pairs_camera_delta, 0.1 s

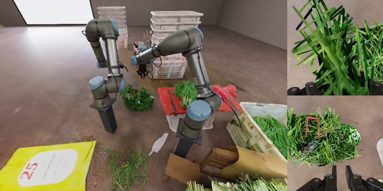R -8 -192 1244, 1 76 65, 96 16 -21, 20. L -315 -197 1455, 1 76 65, 92 25 -31, 68. Camera 745, 0 -76 -65

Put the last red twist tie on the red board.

R: position x=-52 y=+10 z=+81 rotation rx=+0.0 ry=+2.6 rz=+2.2 grip=-1 | L: grip=-40
